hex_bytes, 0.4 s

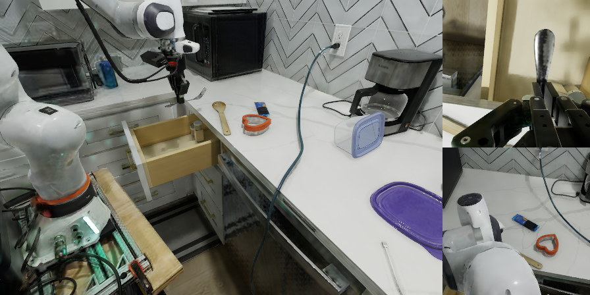R -165 334 811, 0 100 -3, -59 2 81, 10. Camera 418, -1 57 82, 100 2 0

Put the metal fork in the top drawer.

92EA2897C8037FD94EFFF
